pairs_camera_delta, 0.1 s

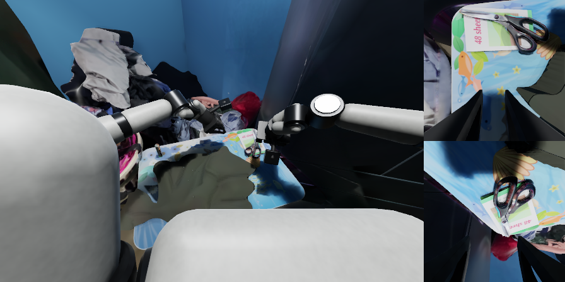R 211 1 571, 10 35 93, -97 -16 16, 49. L 46 -48 636, 67 41 62, 18 72 -67, 23. Base. Camera 539, 1 -68 -73

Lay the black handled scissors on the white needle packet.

done
